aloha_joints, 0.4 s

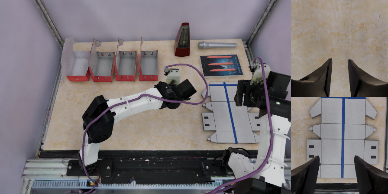R joints -20 51 60 -53 -14 -14, 237 -356 232, 71 0 -70, 0 -100 1, 59. L joints -62 114 97 -48 -37 -51, 287 -57 138, 68 -1 -73, -3 -100 -1, 27. Camera -165 19 969, 49 3 -87, 0 -100 -4
[-1.078, 1.987, 1.686, -0.833, -0.649, -0.894, 0.30, -0.344, 0.896, 1.043, -0.933, -0.240, -0.253, 0.66]

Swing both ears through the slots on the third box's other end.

[-1.100, 1.920, 1.666, -0.868, -0.698, -0.931, 0.30, -0.344, 0.896, 1.043, -0.933, -0.240, -0.253, 0.66]
